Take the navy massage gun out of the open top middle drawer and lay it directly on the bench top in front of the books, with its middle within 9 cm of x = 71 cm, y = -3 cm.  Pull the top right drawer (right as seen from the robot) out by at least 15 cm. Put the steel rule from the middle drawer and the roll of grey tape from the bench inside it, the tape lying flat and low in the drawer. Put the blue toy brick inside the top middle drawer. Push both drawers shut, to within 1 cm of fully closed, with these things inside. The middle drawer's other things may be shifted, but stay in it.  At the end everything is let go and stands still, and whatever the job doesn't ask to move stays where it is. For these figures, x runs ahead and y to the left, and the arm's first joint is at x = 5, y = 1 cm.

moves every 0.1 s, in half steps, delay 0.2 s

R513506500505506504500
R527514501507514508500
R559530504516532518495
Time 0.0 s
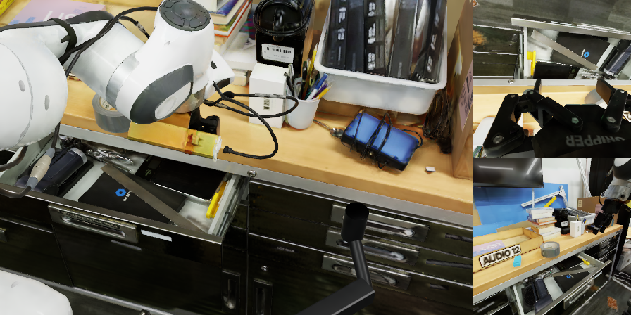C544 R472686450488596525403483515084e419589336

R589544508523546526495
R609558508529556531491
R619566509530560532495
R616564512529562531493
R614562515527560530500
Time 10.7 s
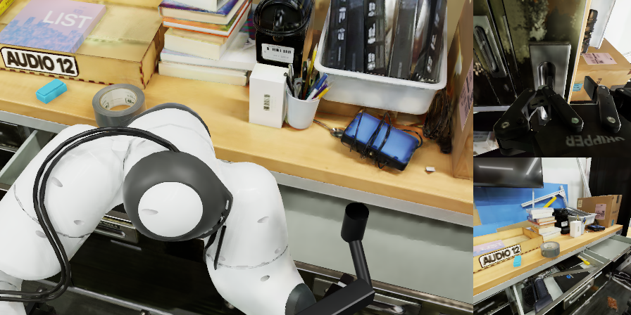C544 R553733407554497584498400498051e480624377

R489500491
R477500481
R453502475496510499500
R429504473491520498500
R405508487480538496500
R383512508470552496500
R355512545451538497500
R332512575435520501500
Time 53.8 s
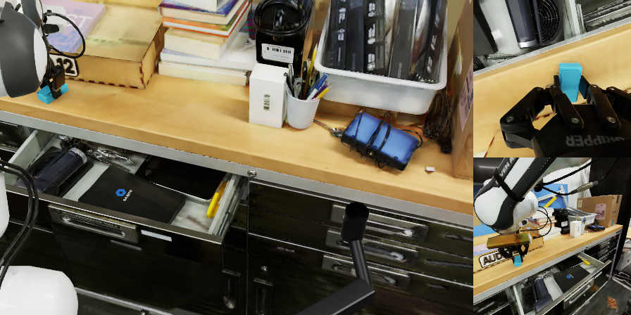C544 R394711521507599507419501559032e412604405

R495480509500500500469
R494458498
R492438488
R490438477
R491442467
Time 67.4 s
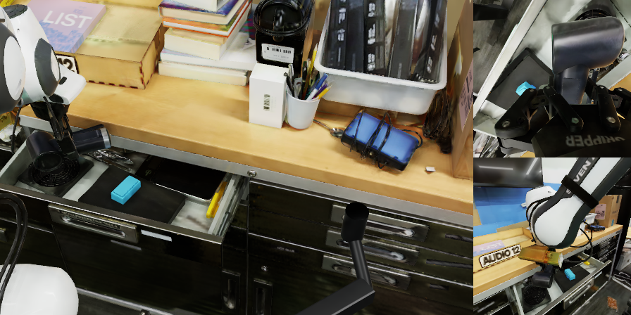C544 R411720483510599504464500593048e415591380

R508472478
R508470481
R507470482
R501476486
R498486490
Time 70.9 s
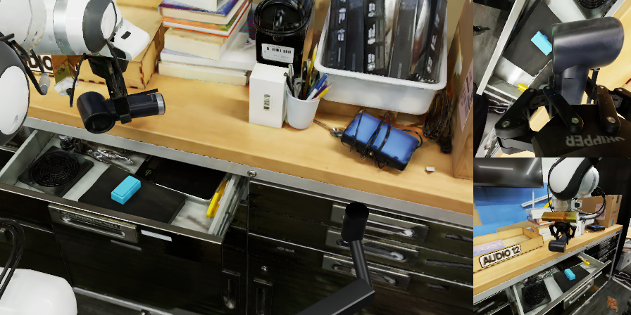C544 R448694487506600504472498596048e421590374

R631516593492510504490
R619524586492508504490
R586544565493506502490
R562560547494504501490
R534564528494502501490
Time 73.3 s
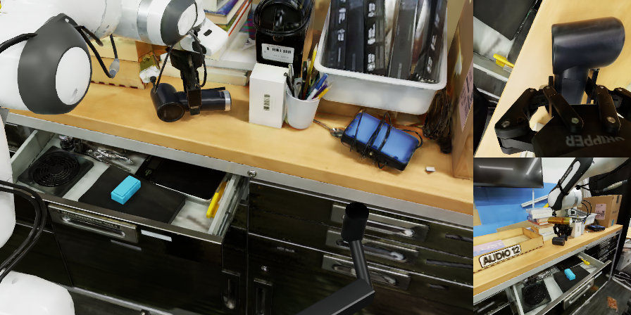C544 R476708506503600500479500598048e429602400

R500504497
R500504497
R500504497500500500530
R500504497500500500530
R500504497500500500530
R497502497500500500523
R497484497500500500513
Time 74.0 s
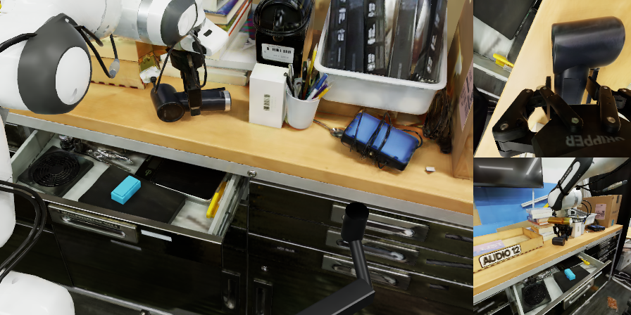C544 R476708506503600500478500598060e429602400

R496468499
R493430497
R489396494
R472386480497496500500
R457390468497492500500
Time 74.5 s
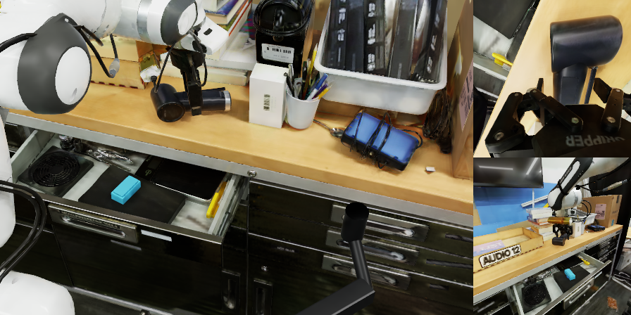C544 R476706507504600501478499598078e429602400

R421426441496478499494
R392460418496466499494
R365492393494454498490
R349506378497448497495
R347512374500444497491
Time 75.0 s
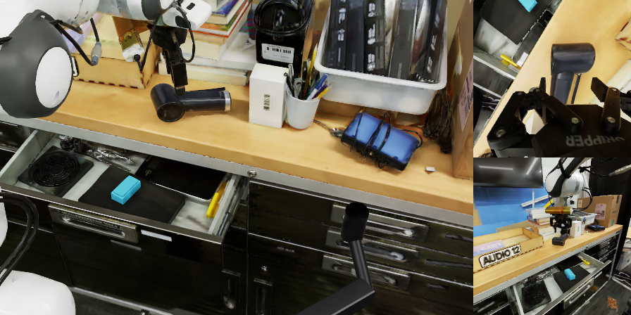C544 R463693501503600501464500593071e425595389

R348514370503442497495
R354520369503442497492
R360526371504444495500
R366536376504446495495
R371544380505448494500
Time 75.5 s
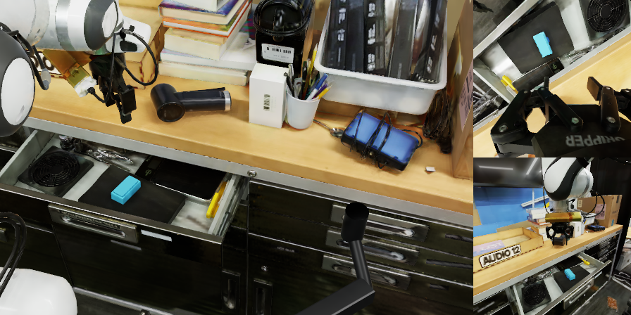C544 R433699483501600501434500575058e419589371

R377556382507450495500
R381564386507452495500
R386572393505454497500
R388578397505454497500
R395588417505460497500
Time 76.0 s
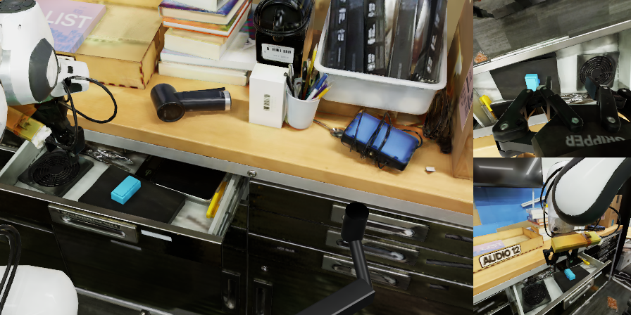C544 R407712463501600502413500550056e416587360

R399598434504466498500
R420602469503478497500
R439604499501488498500
R465586528
R482566545
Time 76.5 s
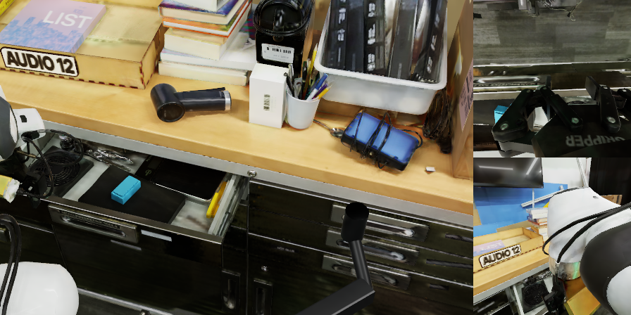C544 R389730451501600505405500530056e414587363

R496538553
R503516559
R507504558
R508498553503502497500
R513498557507502495500
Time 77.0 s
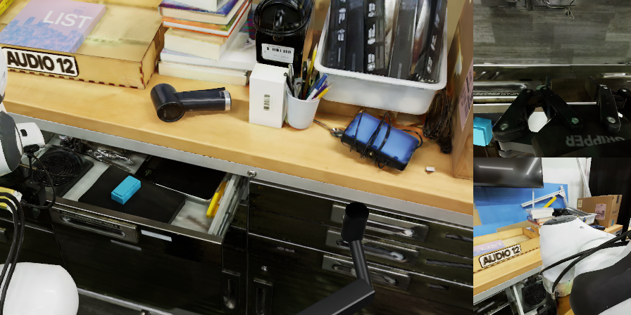C544 R387738456501600505404499529056e412590376

R516498559509502495500
R523498580516504493500
R529498601525504492500
R535498619530504491500
R538498628533504491500
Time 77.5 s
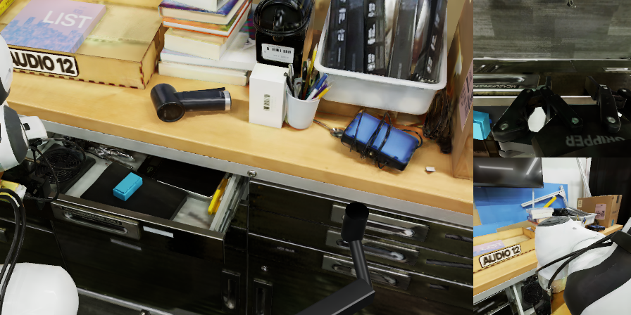C544 R389739462504600509404501528056e412591380

R538498631533504491500
R535498629533504491500
R534500633530504491500
R534500636528504491500
R532498632521504494500
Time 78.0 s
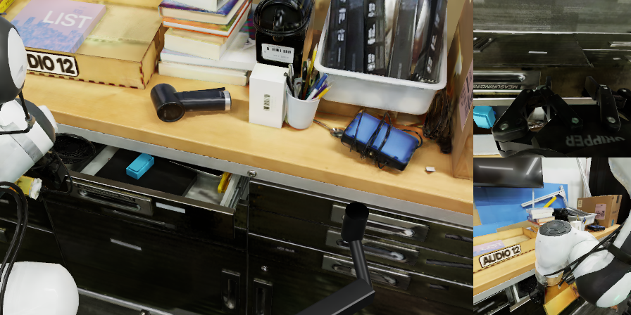C544 R394739479509596528404500528056e413594389

R531498628515504494500
R526498608511504496500
R520498590508502496500e488528544
R516498572505502497500
R513496560
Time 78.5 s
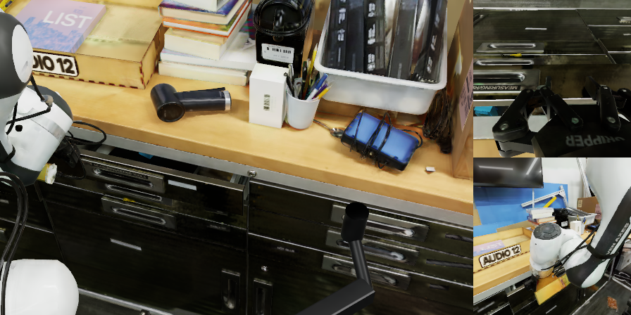C544 R399739495512592536405500530056e411599397

R509496546
R507496536
R506494531
R506494528
R506492528
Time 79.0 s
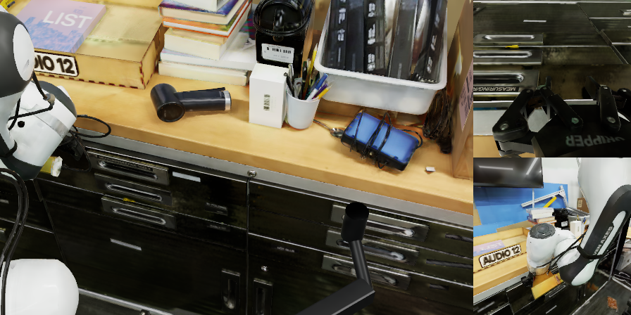C544 R400740501512592537405500530056e410601401

R506492528
R505492525
R505494522
R504494514
R505498507
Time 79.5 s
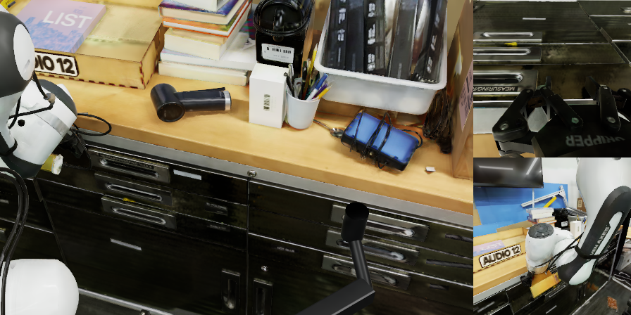C544 R401739503512592538405500530056e410601401

R504498501
R504498501
R504498501
R504498501
R504498501
R504498501
R504498501
R504498501
R504498501
R504498501
R500494490
R496490476
R489476450497500500500
R485462423
R484444405490502502510
R487430389483502505510
R491422384478500505516
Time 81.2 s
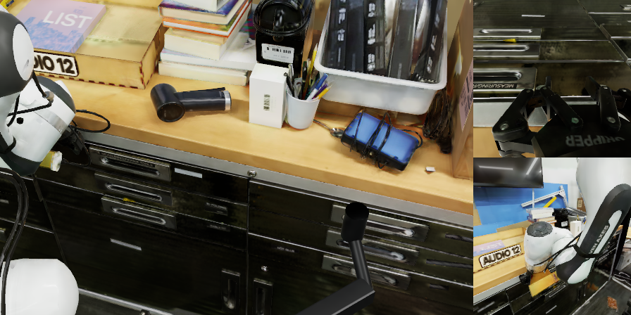C544 R400737502512592538405500530058e411599398

R499416383477496507508
R505418386477496507515
R510422389477496507508
R510442402481496505509
R507458415485496503500
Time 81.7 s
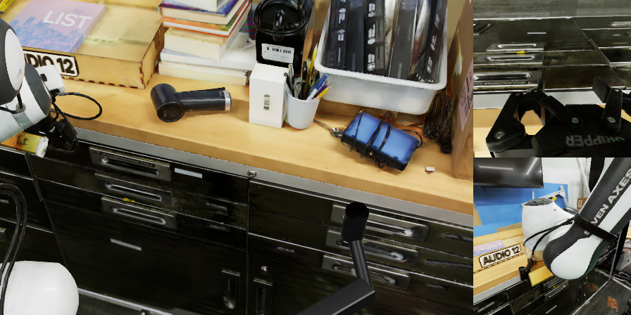C544 R398722491508596526405500532083e413592384

R506482433490496500500
R504498444493496499500
R503506451
R504508454
R504508457
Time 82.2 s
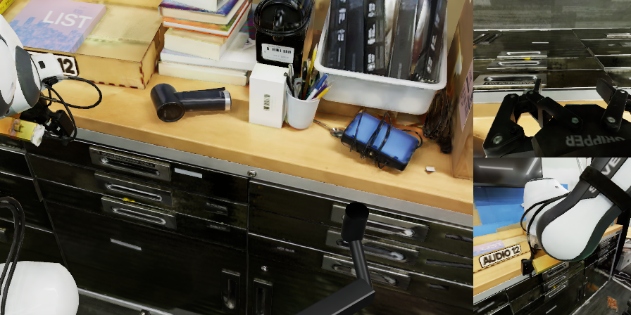C544 R399716486507598521405500531085e414589375

R503506458
R503504464
R504500473
R503498484
R502498494
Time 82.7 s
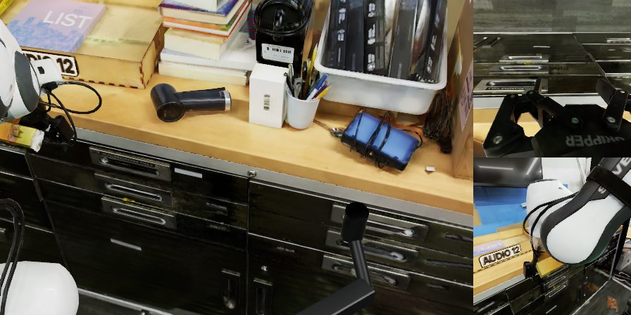C544 R399717482507598519405501530085e414589373

hold
R499502504
R499502504
R499504504
R499504504
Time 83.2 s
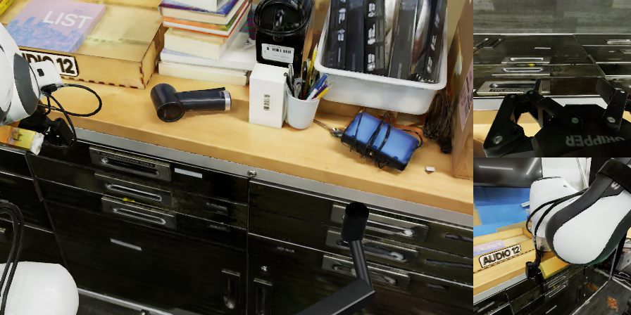C544 R399717480507598519405501530085e415588371

R499504504
R499504504
R499504504
R499504504
R499502504
R499502504
R498502506
R498500506
R498500506
R498498506
R499498504
hold
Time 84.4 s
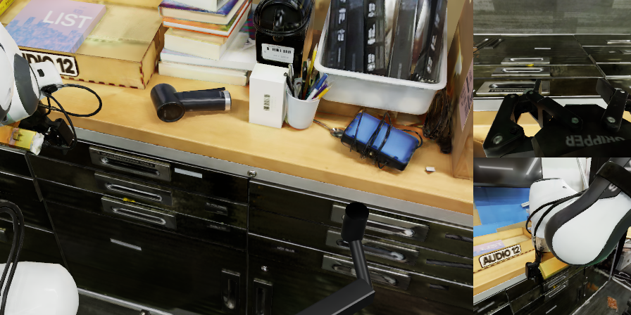C544 R399717480507598519405501530085e415588371

hold
hold
hold
hold
hold
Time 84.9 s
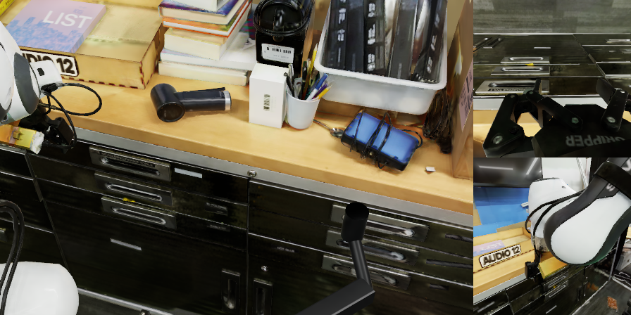C544 R399717481507598519404501530085e415589372

done
